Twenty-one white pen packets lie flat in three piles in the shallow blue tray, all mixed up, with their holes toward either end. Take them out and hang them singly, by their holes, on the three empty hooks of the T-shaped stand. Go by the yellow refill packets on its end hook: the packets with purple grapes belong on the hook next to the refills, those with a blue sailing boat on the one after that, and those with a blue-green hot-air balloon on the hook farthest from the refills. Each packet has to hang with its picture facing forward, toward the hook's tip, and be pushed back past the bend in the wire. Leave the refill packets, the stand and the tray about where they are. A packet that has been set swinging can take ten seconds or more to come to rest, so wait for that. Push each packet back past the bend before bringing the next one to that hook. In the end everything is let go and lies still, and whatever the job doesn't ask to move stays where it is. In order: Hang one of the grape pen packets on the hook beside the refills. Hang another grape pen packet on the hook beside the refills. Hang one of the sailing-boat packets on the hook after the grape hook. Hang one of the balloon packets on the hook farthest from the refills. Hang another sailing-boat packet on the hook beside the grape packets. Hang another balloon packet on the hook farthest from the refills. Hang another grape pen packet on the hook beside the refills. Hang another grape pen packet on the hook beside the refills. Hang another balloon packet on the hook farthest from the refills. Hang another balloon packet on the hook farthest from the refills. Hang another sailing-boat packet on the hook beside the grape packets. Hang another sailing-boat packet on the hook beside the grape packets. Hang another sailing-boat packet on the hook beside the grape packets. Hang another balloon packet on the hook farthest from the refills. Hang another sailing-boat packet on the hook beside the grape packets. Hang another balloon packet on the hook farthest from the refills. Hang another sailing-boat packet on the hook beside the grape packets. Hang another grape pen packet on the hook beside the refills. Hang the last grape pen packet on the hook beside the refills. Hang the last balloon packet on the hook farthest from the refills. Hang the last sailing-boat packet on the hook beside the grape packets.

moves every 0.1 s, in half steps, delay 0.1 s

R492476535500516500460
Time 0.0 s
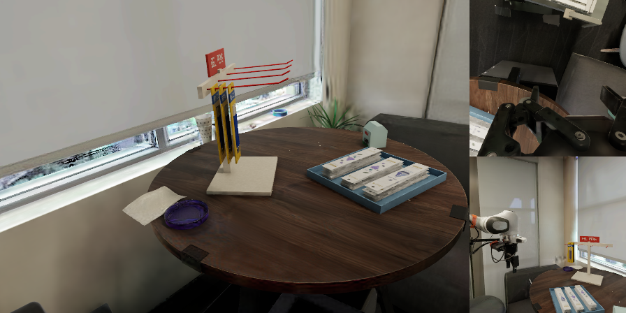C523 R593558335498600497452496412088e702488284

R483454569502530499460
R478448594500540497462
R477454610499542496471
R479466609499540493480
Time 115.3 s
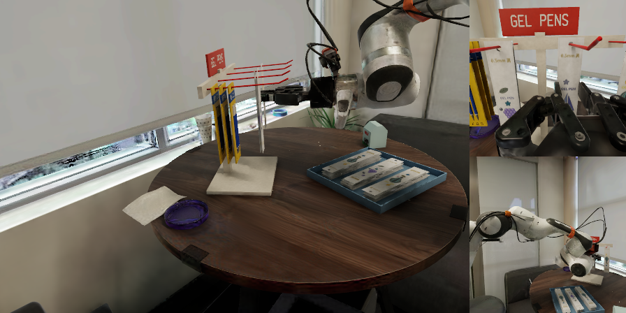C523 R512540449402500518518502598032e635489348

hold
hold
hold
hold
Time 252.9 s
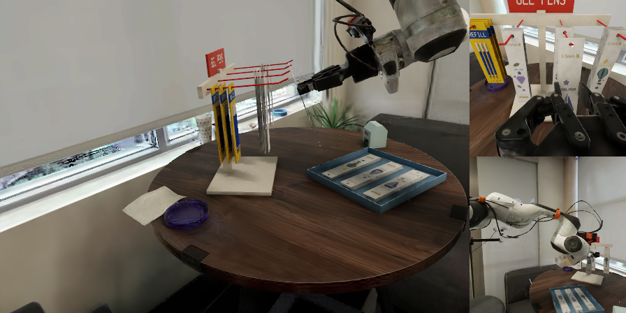C523 R536538444407534517518500598032e647479334

hold
R492502503
R485506504498500504490
R474510505501500514490
R465514507504500525490
R446514509509498534490
R437512511510496538490
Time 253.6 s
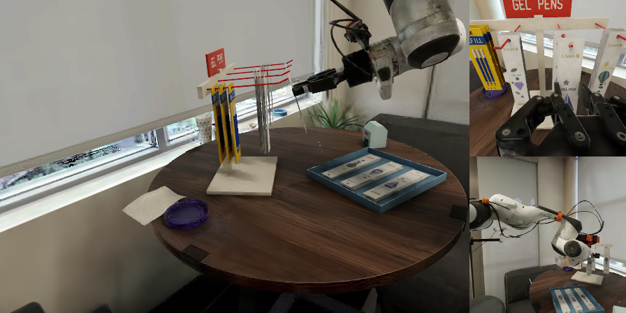C523 R532539445406526519521502598032e645480336

R450506511511494530490
R454502513511494527490
R462498513510496525490
R465496510510496525490
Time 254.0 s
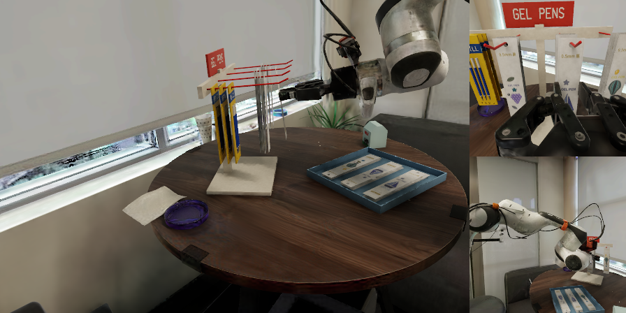C523 R524540446403511520520503598032e640483341

R469496509510496523490
R475496510510496515490
R479496509507496509490
R482496506505496506490
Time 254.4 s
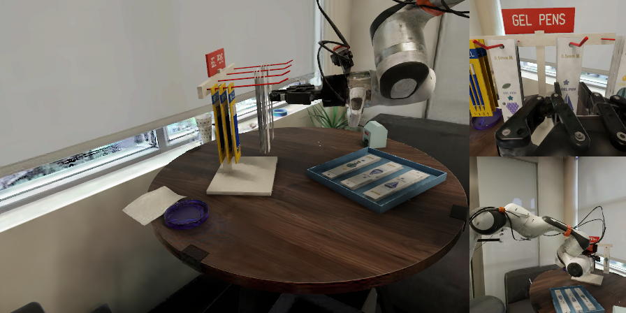C523 R518541447402502520520503598032e637486344

R484496505504496505490
R484496505505496503490
R488496504505498503490
R494496505
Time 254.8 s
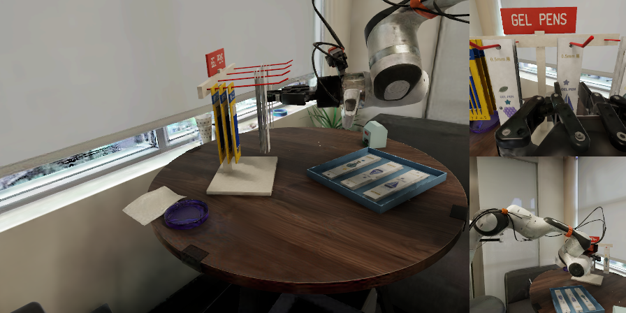C523 R515541448402501519519502598032e635487345

R498496504
R501496502
R501496502
R503496500
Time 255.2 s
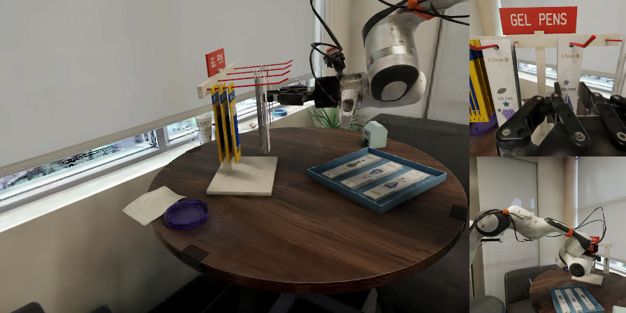C523 R515541448402501519519502598032e634488345

R504496502
R504496502
R503496500
hold
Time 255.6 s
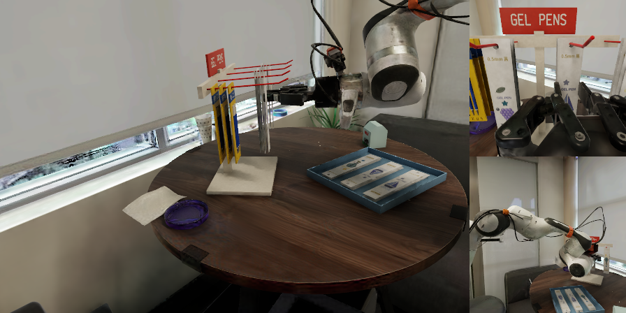C523 R515540449402500519519501598032e634488346

hold
hold
hold
hold
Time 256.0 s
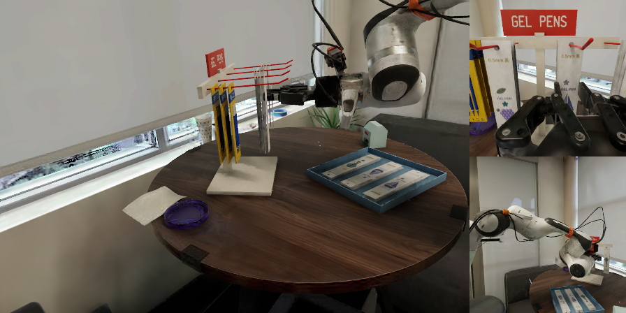C523 R515540449402500519519500598032e635488346

hold
hold
R502500499500500500515
R502500499500500500515
R531502494500500500515
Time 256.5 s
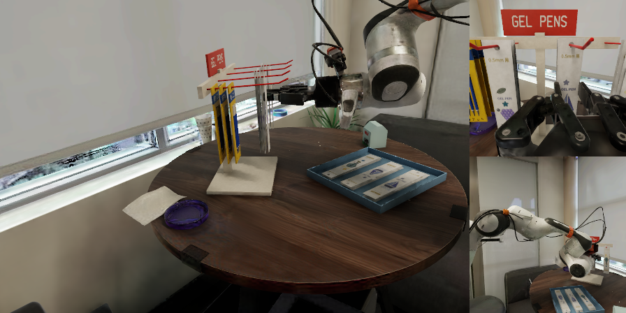C523 R515540448402499519519500598035e635488346

R560502488500500500509
R581508479502494483500
R594512467504488466500
R595514453505482455500
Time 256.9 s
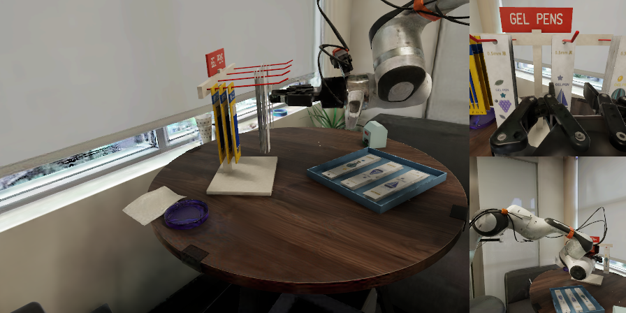C523 R520542449402502518518498598047e637487346

R593514447505482448500
R590526446504484443500
R587534449505486442500
R586540450505488442500
